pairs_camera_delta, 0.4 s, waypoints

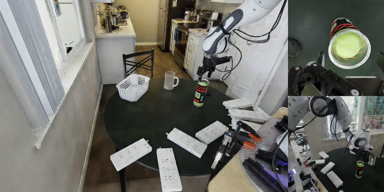R 428 -122 1105, -1 83 56, -87 27 -42, 87. Camera 738, 1 -83 -55

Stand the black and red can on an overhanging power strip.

position x=+0 y=+35 z=+23 rotation rx=-0.2 ry=+0.0 rz=-0.1 grip=+1
